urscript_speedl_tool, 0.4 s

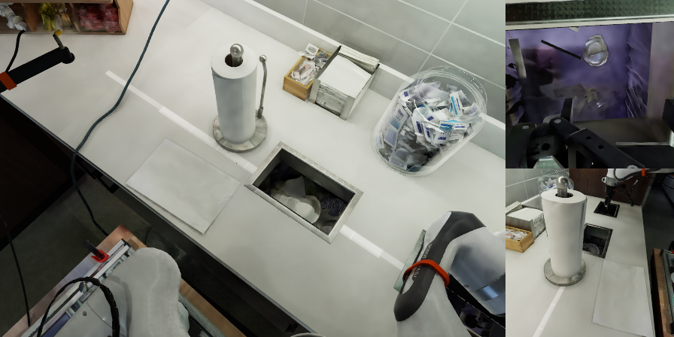R 487 826 129, -1 100 1, -77 -1 64, 87. Camera 853, 1 89 46, 100 -1 0

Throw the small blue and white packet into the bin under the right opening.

speedl(in_tool([-0.001, 0.001, -0.008, 0.00, 0.00, 0.00]), a=5)
rq_move(1)
